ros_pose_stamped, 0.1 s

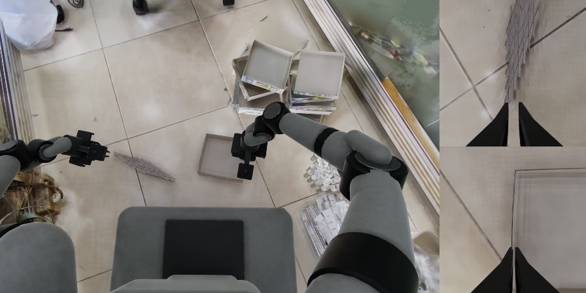R 357 -118 69, -21 1 -98, 17 99 -2, 2. L 360 334 82, 6 -50 -86, -96 21 -19, 10. Camera 123 -39 944, 30 1 -95, 2 -100 0
right_pose: {position: {x: 0.3575, y: -0.1179, z: 0.0693}, orientation: {x: -0.084, y: -0.991, z: 0.003, w: 0.104}}
right_gripper: {position: 0.0018}
left_pose: {position: {x: 0.3601, y: 0.3338, z: 0.0824}, orientation: {x: 0.588, y: -0.766, z: 0.225, w: 0.132}}
left_gripper: {position: 0.0096}

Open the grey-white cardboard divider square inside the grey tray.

right_pose: {position: {x: 0.3533, y: -0.1158, z: 0.0492}, orientation: {x: -0.082, y: -0.991, z: 0.000, w: 0.105}}
right_gripper: {position: 0.0011}
left_pose: {position: {x: 0.3623, y: 0.3359, z: 0.0836}, orientation: {x: 0.592, y: -0.764, z: 0.226, w: 0.127}}
left_gripper: {position: 0.0100}
